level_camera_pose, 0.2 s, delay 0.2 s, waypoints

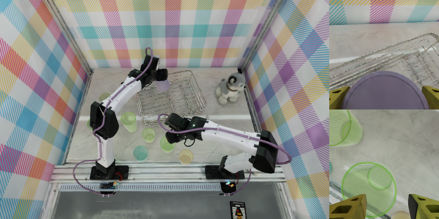R 34 815 319, -30 92 25, 86 15 49, 39. L -45 724 662, 27 65 71, 96 -19 -19, 65. Camera 960, -1 86 50, 100 1 0
R508704330470592525586515549039 L489681415527565571596481481065

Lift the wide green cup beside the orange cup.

R509705330481595526583502556040 L489681422518569571597500475024
